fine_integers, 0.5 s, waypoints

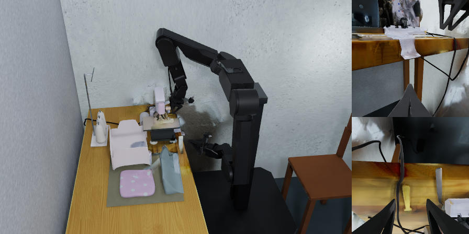R 292 -239 36, 32 6 -95, -11 99 2, 44. L 207 -58 -67, 86 -48 14, -49 -87 1, 0. Camera 444 1510 1188, -8 -82 -56, -100 10 0
29163,-23872,3640,-1446,28072,570,4401,20670,-5850,-6747,17850,-4608,20461,0

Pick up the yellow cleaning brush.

29939,-24149,3840,-1611,27914,346,4532,20636,-5794,-6726,17832,-4636,20449,0
